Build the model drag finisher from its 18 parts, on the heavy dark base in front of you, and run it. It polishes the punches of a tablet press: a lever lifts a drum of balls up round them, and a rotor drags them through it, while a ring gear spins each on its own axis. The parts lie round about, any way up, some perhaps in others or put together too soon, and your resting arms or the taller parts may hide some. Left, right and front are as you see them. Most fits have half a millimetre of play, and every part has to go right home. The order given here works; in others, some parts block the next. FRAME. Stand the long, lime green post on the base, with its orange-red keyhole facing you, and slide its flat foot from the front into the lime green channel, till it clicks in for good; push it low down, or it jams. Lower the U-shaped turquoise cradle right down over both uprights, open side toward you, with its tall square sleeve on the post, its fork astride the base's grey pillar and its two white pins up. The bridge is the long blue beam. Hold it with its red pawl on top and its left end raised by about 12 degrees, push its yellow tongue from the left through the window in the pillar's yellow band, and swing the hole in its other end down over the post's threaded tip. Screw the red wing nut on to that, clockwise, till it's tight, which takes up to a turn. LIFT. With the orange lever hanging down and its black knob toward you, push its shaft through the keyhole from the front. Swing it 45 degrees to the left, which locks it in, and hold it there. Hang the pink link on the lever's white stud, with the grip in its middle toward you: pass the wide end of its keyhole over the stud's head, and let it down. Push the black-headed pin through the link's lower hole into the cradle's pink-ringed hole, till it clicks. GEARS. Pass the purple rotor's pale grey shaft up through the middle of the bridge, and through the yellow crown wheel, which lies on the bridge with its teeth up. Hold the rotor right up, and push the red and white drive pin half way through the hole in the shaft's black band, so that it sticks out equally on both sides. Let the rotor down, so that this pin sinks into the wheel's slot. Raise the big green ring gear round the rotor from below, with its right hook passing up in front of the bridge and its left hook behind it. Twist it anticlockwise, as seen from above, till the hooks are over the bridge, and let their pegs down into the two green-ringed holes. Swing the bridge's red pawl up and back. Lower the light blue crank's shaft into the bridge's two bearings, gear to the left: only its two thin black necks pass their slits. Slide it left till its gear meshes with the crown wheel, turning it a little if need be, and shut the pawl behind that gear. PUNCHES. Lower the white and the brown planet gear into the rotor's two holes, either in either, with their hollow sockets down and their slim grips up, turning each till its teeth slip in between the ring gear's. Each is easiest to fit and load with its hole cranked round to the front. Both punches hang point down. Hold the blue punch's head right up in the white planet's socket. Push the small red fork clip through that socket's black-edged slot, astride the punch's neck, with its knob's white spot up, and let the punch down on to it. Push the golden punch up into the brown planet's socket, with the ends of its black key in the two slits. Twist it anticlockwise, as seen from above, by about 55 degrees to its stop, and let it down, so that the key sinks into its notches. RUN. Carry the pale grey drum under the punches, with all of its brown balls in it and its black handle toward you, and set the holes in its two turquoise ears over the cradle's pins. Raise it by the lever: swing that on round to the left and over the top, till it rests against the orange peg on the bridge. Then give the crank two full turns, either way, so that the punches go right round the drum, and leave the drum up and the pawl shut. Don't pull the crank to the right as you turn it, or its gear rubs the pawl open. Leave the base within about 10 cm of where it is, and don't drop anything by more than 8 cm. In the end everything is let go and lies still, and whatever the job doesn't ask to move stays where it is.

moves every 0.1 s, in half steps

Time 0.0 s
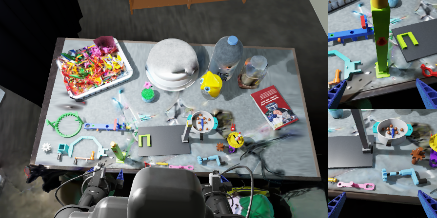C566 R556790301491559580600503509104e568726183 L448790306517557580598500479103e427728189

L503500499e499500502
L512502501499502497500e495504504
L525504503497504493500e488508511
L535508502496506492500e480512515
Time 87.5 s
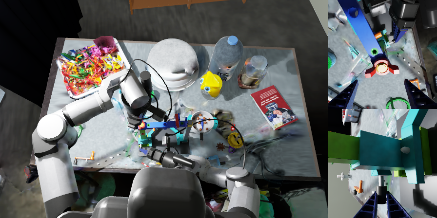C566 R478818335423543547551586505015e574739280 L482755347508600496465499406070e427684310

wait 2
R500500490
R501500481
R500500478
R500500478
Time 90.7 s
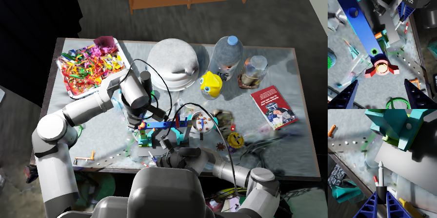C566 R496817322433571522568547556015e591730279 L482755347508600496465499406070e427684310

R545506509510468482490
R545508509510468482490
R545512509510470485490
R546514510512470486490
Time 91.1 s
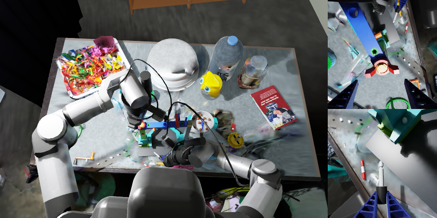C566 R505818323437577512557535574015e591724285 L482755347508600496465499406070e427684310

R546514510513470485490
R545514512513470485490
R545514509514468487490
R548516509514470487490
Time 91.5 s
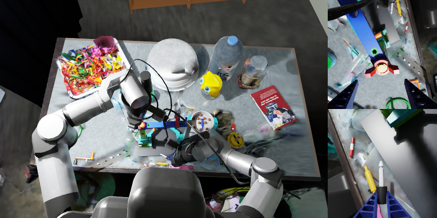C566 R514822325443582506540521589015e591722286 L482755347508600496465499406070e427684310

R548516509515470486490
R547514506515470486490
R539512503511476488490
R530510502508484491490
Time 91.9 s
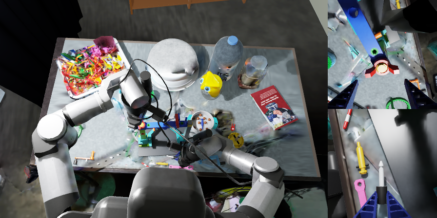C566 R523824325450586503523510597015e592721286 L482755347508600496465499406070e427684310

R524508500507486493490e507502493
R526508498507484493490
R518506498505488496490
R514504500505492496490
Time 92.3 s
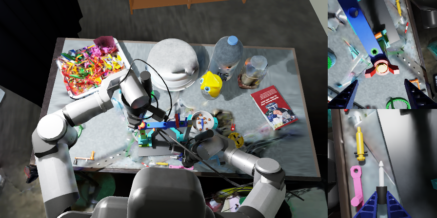C566 R527826325453588503514504599015e593721285 L482755347508600496465499406070e427684310

R514504497505492496490
R511504498504492498490
R511504498502492497490
R513506499503494495490
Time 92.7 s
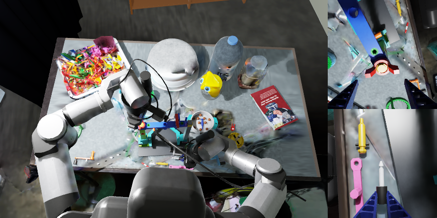C566 R530826325455589503508501600015e594720285 L482755347508600496465499406070e427684310

R514504500505492496490
R513502499504492498490
R508508498
R504512498501498498490
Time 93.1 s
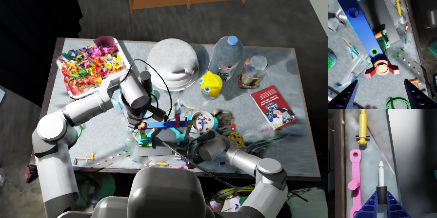C566 R532827325457590503503498600015e594720284 L482755347508600496465499406070e427684310

R502510497
R503510499
R503512499501498498490
R501510498
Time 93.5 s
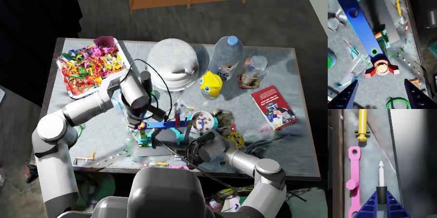C566 R532829325457590503502498600015e594721284 L482755347508600496465499406070e427684310

R501508498
R501508498
R500506500
hold
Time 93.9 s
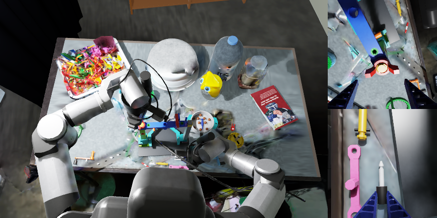C566 R533830325458591503502498600015e593722284 L482755347508600496465499406070e427684310

hold
hold
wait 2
R498500499500500500514
R498500499500500500511
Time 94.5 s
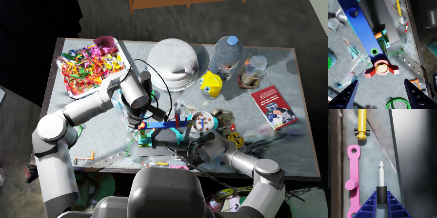C566 R533831325458591503502498600020e593722284 L482755347508600496465499406070e427684310

R500500500500500500508
hold
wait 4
R510478500
R518456498
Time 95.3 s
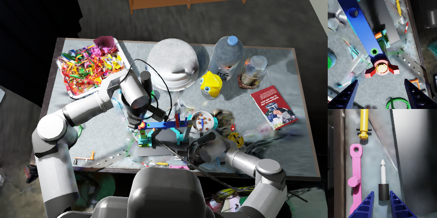C566 R534828324458591503503498600025e595720284 L482755347508600496465499406070e427684310

R514462500
R504480501
R500494500
R501496503
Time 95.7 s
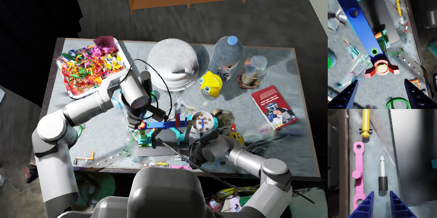C566 R535824324458591503502498600025e598717283 L482755347508600496465499406070e426684309

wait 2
R520484506497514501508 L478506492503486495494
R539468510496530499508 L457514485508472488494
R550466512495536497513 L447524478506470487490
R542468510494534498510 L452526474506472487493
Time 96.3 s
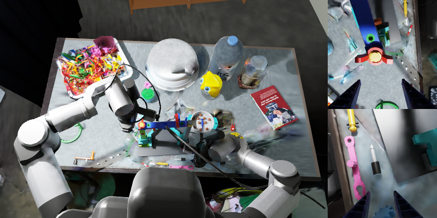C566 R543819326460591508524501597038e603712281 L474758345516599504485506401060e413685304

R543468512494534498514 L450530478508470488489
R543470512496534499509 L451534476506470487492
R540474513497534498513 L452540474506470487490
R540478513495534497509 L454542475506470487493
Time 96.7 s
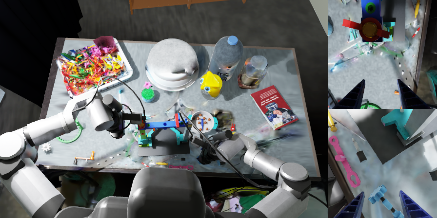C566 R552813329464592515548505588054e608707278 L463764342523596514509512401048e398686294

R537480513494534498513 L453548473506470487489
R537480516496534499509 L452552474506470487492
R536484515497532498513e513496485 L454554471506470487490
R534488514497534498509e509498487 L454554471505470489493
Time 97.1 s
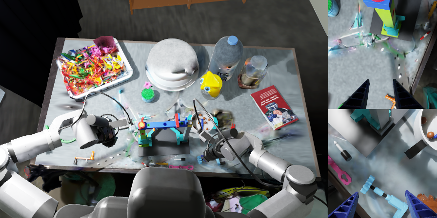C566 R560810332470593520569507572070e610705276 L453774338528592527534517407035e388686282

R518494505497520501505 L473536476502484494500
R520494506497520498509 L472536481503484492493
R528492512495530497509 L464542482506474487493
R520492509498520499505 L470536477500482493500
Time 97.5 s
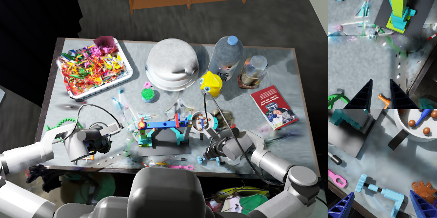C566 R564809333474594522580508559081e611704275 L446782335529590534548517414027e383687275

R522494510498520499509 L472536478500482493500
R526494511497530498508 L463542484505474489500
R522496510498520499505 L470536477502482494500
R519494511498520499500 L472536478502482494500
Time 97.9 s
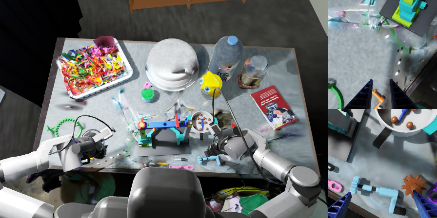C566 R568808335479595524589508545089e611703275 L440789332528587541561517423027e381688270

R528494512497530498500 L464542482505474489500
R522496510498520496500 L470534480500482493500
R522496510498520496500 L469534481503480492500
R525496513497530498500 L460540487508472488500
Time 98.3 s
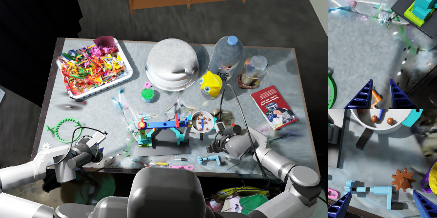C566 R573807337485596525596508527089e611703275 L433795330527583549574515435027e379692264

R519496511498520499500 L470538477500482493500
R518496510499520497500 L471536482502480494500
R526496511498530496500e499510497 L463542484507472490500
R518496510499520497500e499510497 L470536480502482494500
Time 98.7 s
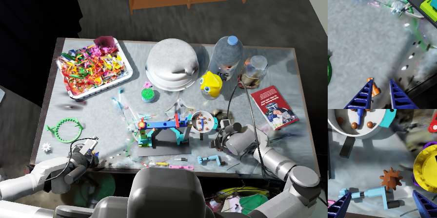C566 R577806339492596526599506510089e611703276 L426803326523580556585512448027e377698257

R517500507498522499500 L470534480503480492500
R523500509497530498500 L464540482506472487500
R531498514498534496500 L452556467504466488500
R530498516498536496500 L453552473506466487500
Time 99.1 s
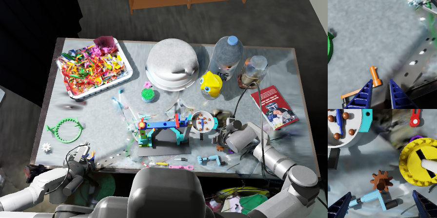C566 R582806341499597525599504487089e610704276 L419811323518575563594506466027e378707246

R531500514498536496500 L454552471506466487500
R531500514499536497500 L452552467505466489500
R531500514499536497500 L457548470505468489500
R530500513498532496500 L463542472505472489500
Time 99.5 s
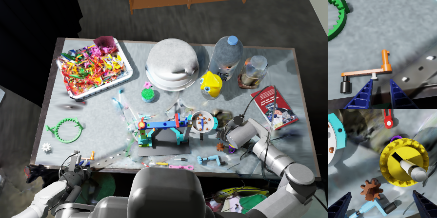C566 R589807343508597523592502462089e608706278 L411821317509571570599499488027e383719232

R518498510499520497500 L475526483503482492500
R520500509499522497500 L485514490499490497500
R526502511498532499500 L492506497501496498500
R530502513499534497500 L497504498
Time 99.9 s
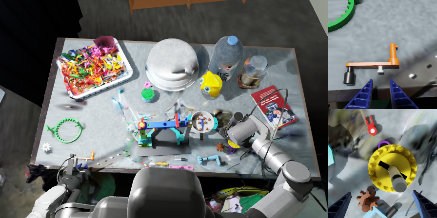C566 R593807345513597520583500444089e606707280 L409824315507570571600496494027e387723227

R525500510501528498500 L497502498
R519500508500522500500e492514502
R513500506498512499500e494512501
R511504502500510500500
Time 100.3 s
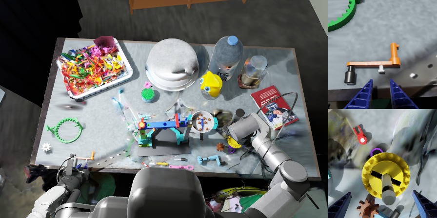C566 R596807347516597518575499434089e605709281 L408824315507570571600496494027e387723226

R511502502501512498500
R512502504501512498500
R509502504498512499500
R511500505500512500500
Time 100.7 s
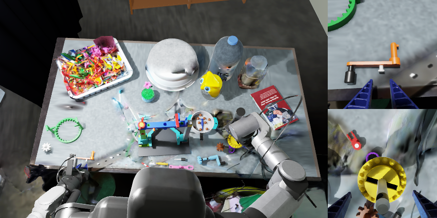C566 R599808347519597516569499428089e604709282 L409824315507570571600496494027e387723226

R507498505500510500500
R508500503500508500500
hold
hold
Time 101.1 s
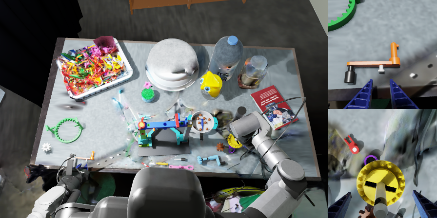C566 R600808347519597515566499425089e603710283 L409824315507570571600496494027e387723226

hold
hold
R502516504 L501516513
R503534507 L502532528502498501500
R506536502 L503530531
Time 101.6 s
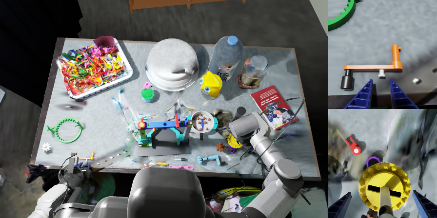C566 R600811349519597516566500425089e601712284 L409828319506570571600496495027e389727228

R510530500 L503524524
R507518500 L500514514
R504510498 L501506506
R504504498500498500478 L502502501499502502473
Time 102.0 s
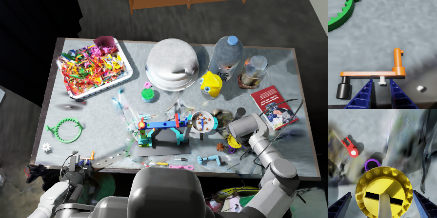C566 R600814349519597516566499425086e599714284 L409830321506570571600497495020e390730230

R502502497500498500478 L503502502500502500473
R502502497498500499486 L501500503500500500486
R502502497498500499486 L499500502500500500489
R501502498500498500486 L502500501500500500489
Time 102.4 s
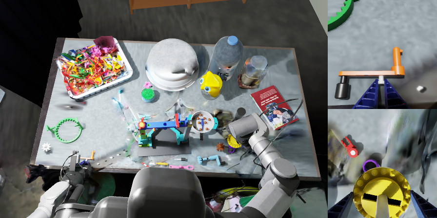C566 R600814349519597516566499425082e599714284 L409831321506570571600497495011e390730231

L502500501500500500489
hold
hold
R501492498 L500482500
R501484498 L500464500
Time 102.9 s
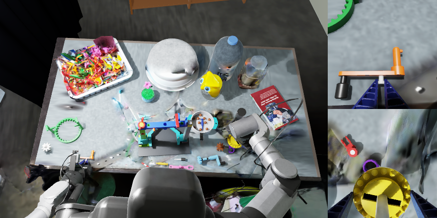C566 R601814349519597515566499425082e600713284 L409828321506570571600497496011e389728231

R500468500 L501456498
R498456503 L504458498
R495450507 L500476500
R495450507 L500492500e493488507
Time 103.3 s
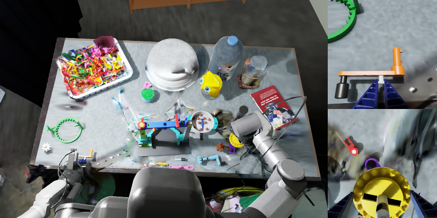C566 R601806348519597515566499425082e603709283 L409822321506570571600496495011e386723231

R495450507 Le495494507
R495450507
R495452507
R497458505
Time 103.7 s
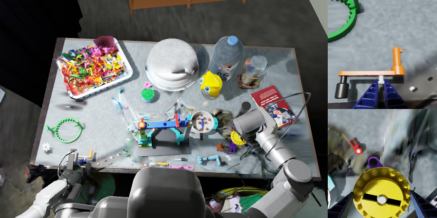C566 R601797348519597515566499425082e606704282 L409822321506570571600497495011e385722232

R497466505
R497472505
R498476506
R498480506e502502497
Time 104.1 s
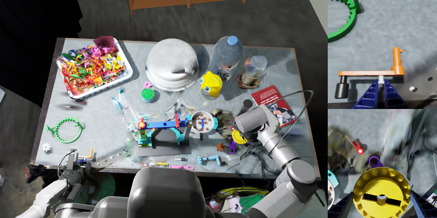C566 R601793348519597515566499425082e607702281 L409822321506570571600497495011e385722232

R497482505e501502498
R496486502
R499486502
R498488503
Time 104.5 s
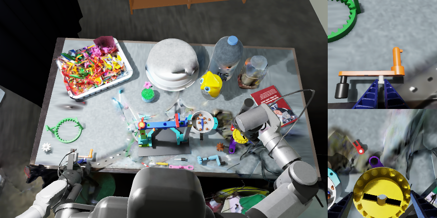C566 R601791348519597515566499425082e607702281 L409822321506570571600497495011e385722232

R497488505
R497488505
R498490506
R498494503
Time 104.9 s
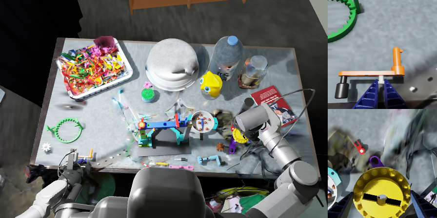C566 R601790348519597515566499425082e608702281 L409822321506570571600497495011e385722232

R498494503
R498494503
R498494503
R498496503
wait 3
R484460513502504504490
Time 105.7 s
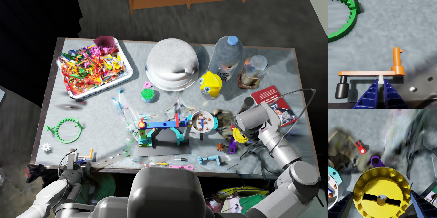C566 R600788349518597515566499425082e607701281 L409822321506570571600497495011e385722232

R466420528502508508490
R451404536504506512490
R443410526504506512490
R430422513503502509490
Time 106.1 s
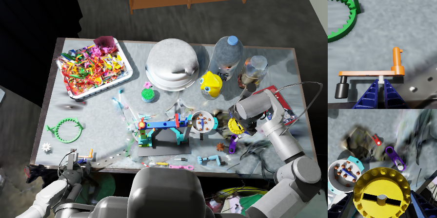C566 R590770354511598516562505422082e606695285 L409822321506570571600497495011e385722232

R419428508503498507490
R421450499501496506490
R427464496502496504490
R434474491501496503490
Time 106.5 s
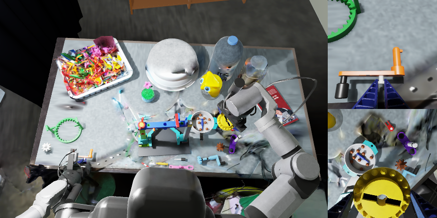C566 R574760353508598517562508422082e603692288 L409822321506570571600497495011e385722232

R457484495
R458486498
R443484497500498500490
R428480499502494501490
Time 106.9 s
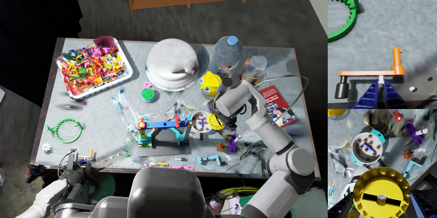C566 R563757352506598517564509423082e599691291 L409822321506570571600497495011e385722232

R461488497
R458490500
R443488502
R427484503500496500490
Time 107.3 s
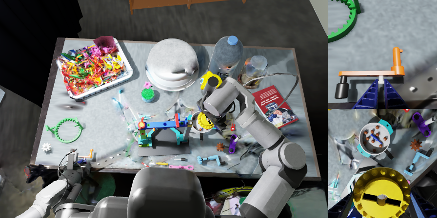C566 R552754352506598517565510424082e594691296 L409822321506570571600497495011e385722232

R462492503e476480517
R461492504e473476518
R449488506
R428486506
